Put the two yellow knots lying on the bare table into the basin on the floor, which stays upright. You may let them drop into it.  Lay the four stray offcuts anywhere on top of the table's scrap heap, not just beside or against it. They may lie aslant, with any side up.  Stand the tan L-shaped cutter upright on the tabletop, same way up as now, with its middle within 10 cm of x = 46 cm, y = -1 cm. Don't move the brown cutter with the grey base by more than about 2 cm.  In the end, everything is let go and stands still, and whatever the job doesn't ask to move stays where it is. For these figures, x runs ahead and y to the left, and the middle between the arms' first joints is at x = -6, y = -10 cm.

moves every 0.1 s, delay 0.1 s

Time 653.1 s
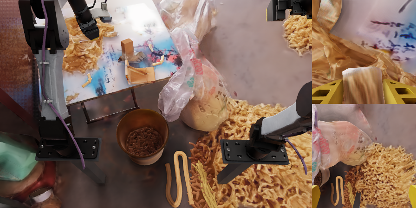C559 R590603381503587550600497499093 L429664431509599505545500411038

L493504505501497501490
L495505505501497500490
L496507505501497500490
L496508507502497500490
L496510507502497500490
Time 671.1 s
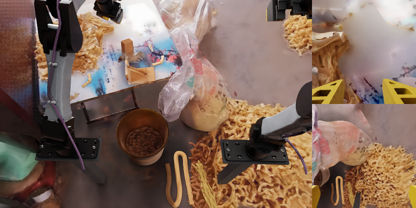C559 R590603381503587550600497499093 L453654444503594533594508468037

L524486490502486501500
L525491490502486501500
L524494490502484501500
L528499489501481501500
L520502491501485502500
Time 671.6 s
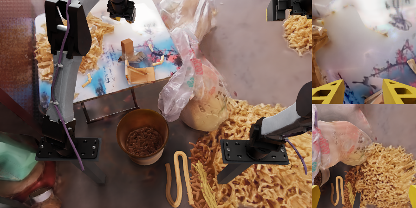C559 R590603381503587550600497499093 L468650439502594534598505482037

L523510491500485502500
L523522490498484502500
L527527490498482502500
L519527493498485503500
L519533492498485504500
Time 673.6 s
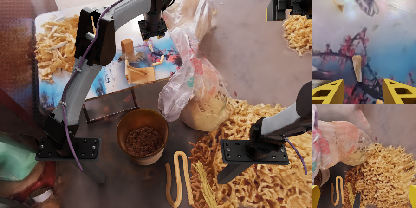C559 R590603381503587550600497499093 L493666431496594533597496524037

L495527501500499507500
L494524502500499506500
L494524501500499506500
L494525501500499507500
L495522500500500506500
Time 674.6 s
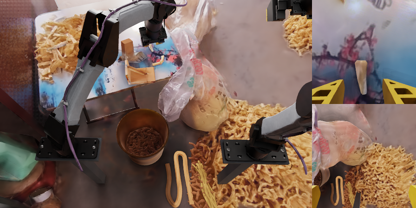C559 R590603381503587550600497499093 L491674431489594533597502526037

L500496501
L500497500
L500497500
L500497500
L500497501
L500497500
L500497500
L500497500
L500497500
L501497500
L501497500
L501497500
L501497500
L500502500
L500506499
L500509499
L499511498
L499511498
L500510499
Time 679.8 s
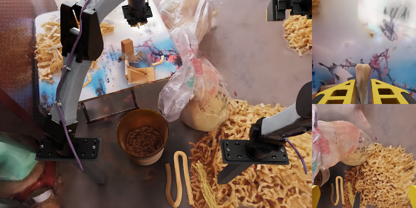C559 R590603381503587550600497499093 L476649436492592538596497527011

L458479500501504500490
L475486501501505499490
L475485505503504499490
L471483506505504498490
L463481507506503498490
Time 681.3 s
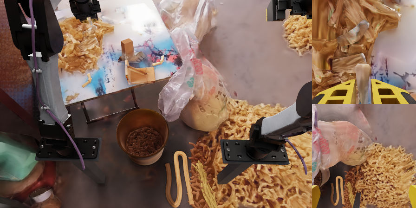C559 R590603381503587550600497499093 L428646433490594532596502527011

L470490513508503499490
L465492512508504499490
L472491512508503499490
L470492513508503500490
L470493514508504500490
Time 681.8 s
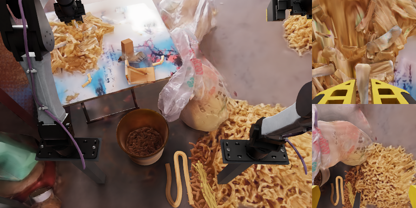C559 R590603381503587550600497499093 L414648433489595531596502527011

L465498513507504500490
L472497513507503500490
L470504513506503500490
L470510514505504499490
L466516514504504499490
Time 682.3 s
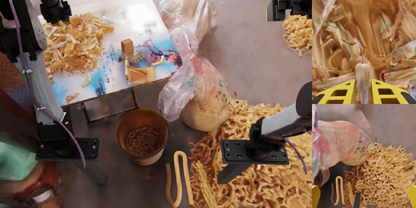C559 R590603381503587550600497499093 L403649433490594533597501526011

L472516514503503499490
L476526515502503499490
L482530517502503499490
L483531518502503499490
L484530516502503499490
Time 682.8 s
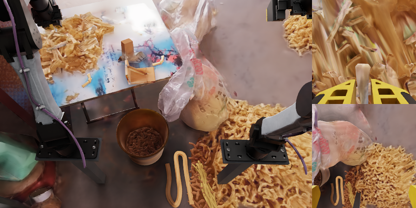C559 R590603381503587550600497499093 L393654434490594532597501525011

L483527514502502499490
L489524513503502499490
L494522513503502499490
L497521513503502499490
L498520513503502499490
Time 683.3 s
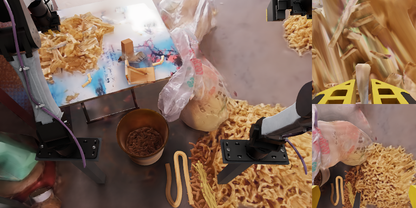C559 R590603381503587550600497499093 L389660435491595530597501525011

L498520513503502499490
L498521512503502499490
L498520512503501499490
L498517511503501499490
L497514511503501499490
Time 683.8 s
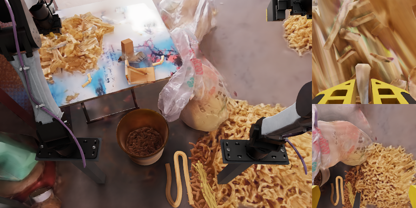C559 R590603381503587550600497499093 L389664435491595531597501524011

L498512512503501499490
L498511511503501499490
L498512511503501499490
L498512511503501499490
L498510509
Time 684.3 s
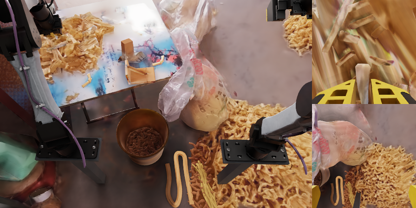C559 R590603381503587550600497499093 L389665436492594532597501524011

L498506505
L498501503
L499499501
L500499500
hold
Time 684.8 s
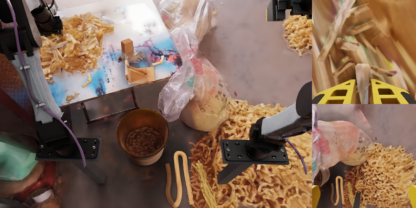C559 R590603381503587550600497499093 L389667438492594534597500523011

hold
hold
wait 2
L500499499500500500528
L500499499500500500528
L501499500500500500522
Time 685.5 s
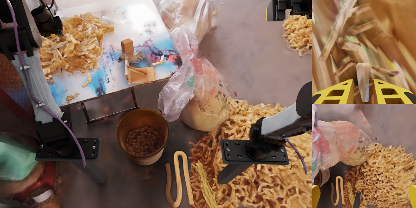C559 R590603381503587550600497499093 L388666438491593535597500524037

L503504499
L503503499
L502503499
L501503499
L500489499
L500475499
L508460489497502500500
L515449481496504500500
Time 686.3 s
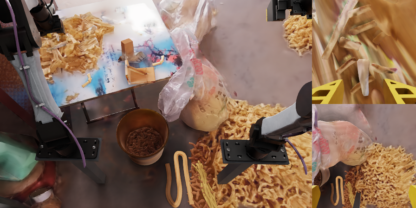C559 R590603381503587550600497499093 L388665437492594533597500524038

L523457469494507501500
L530460462494509502500
L532462461496510503500
L531473458496510503500
L528483458495510503500
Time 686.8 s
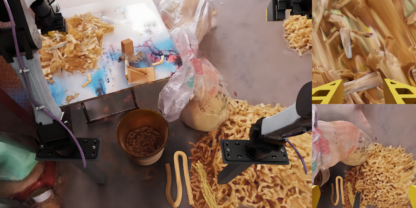C559 R590603381503587550600497499093 L399657426496597525599500514038

L526490459494509503500
L525491461495509503500
L524492462496509503500
L523492462496509504500
L522493465497510504500
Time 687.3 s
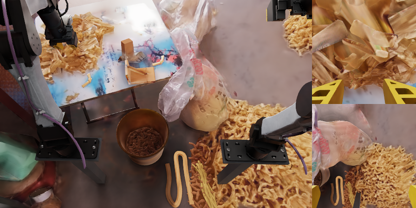C559 R590603381503587550600497499093 L409662412499599514600500503038

L522495466497510503500
L521497467498510503500
L521499468498509503500
L521501471499509503500
L519501475500509502500
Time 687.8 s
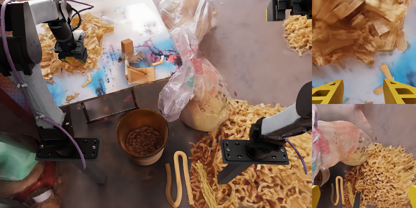C559 R590603381503587550600497499093 L420667396501600502600499491038

L512497485502507502500
L509496489503505502500
L508496492504504502500
L508496491504504502500
L507496493504504501500
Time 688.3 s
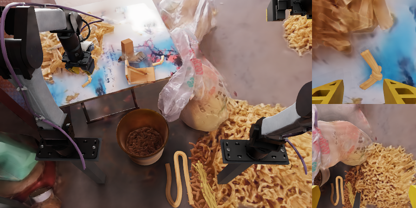C559 R590603381503587550600497499093 L426673387501600497598499483038

L505494496504503501500
L504493498504502501500
L504492498504502501500
L504492497504502501500
L504493496504502501500
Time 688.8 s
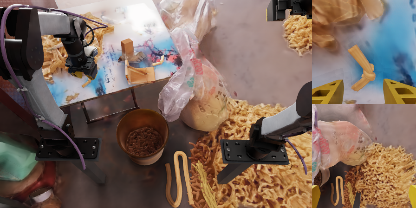C559 R590603381503587550600497499093 L428675385501600495598498480038

L504492497504502501500
L503490500505502501500
L502488502505501501500
L500487502505500501500
L500487502505500501500
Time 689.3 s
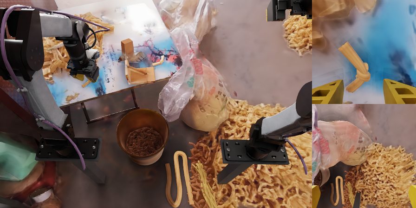C559 R590603381503587550600497499093 L429676383501600495598498478038

L500488502505500501500
L500488502504500501500
L500490502504500501500
L499494501
L499498499
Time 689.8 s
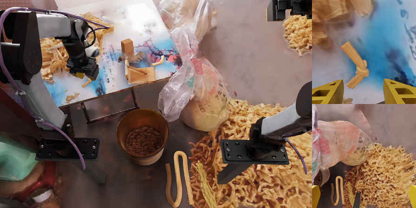C559 R590603381503587550600497499093 L430673384501600499598499478038

hold
L499500499
L499500499
hold
L499505499
L499509499
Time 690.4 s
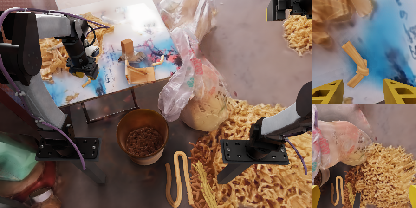C559 R590603381503587550600497499093 L429673384500600500598500478038

L499511499
L500512501
L500513503
L500514504
L500514504
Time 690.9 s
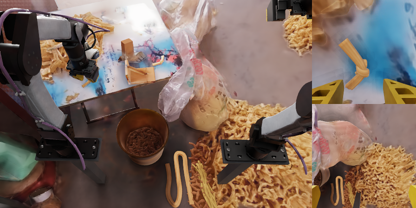C559 R590603381503587550600497499093 L429676383500600500598500478038

L500513503
L500512502
L500511502
L500510501
L500510501
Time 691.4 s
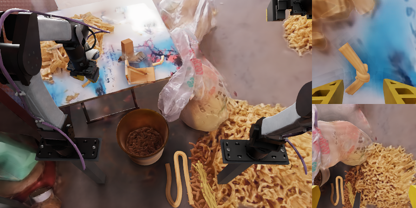C559 R590603381503587550600497499093 L429677383500600501598500478038

L500508500
L500504501
hold
hold
hold
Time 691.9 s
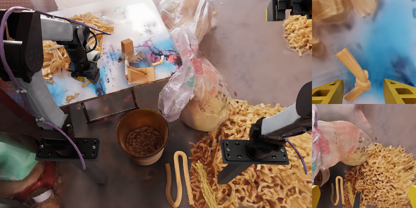C559 R590603381503587550600497499093 L429679383500600500598500478038

hold
L500500500499500500461
L500500500499500500461
L500499500499500500485
L500499500500500500487
L500498500500500500487
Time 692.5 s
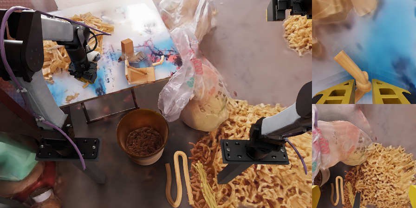C559 R590603381503587550600497499093 L429679383500600499598500478013

L500498500500500500487
L503486499
L506474497
L520464490
L532456484
L540461478
L539470475
L534480475499496500490
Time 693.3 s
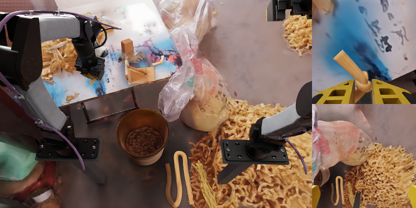C559 R590603381503587550600497499093 L442669379500600500597500474013

L533486476499495500490
L535488477500495500490
L535489478501496499490
L535492478502495499490
L535493479502495499490
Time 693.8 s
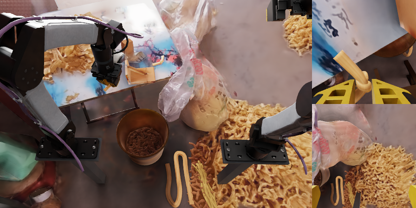C559 R590603381503587550600497499093 L456668371499600498596501474013

L534495480502495499490
L535498481502495499490
L535501484502495499490
L534503487502495498490
L527502494502495498490
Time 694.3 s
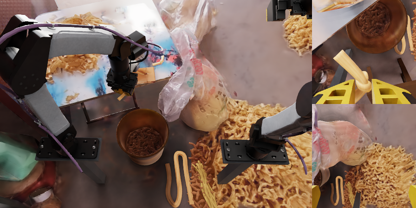C559 R590603381503587550600497499093 L471669360497600497597502474013

L523503498502495497490
L522503499502496497490
L522505499502497497490
L521504499502498497490
L519502500503498497490
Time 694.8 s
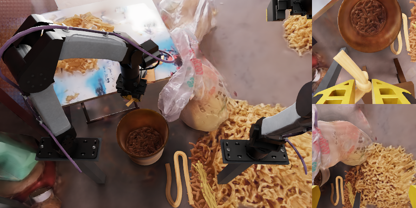C559 R590603381503587550600497499093 L477672357496600497597503477013

L517501501503498496490
L516501502502499496490
L515501502502499497490
L515502501502499497490
L514500501502500497490
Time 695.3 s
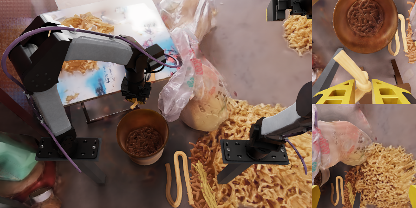C559 R590603381503587550600497499093 L480674355497600498597503478013

L512499503502500497490
L509498504502499497490
L508497504502499497490
L507497504
L507497504
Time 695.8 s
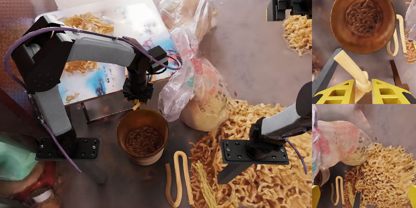C559 R590603381503587550600497499093 L482674355497600498598502478013

L506497503
L505498502
L503499501
hold
hold
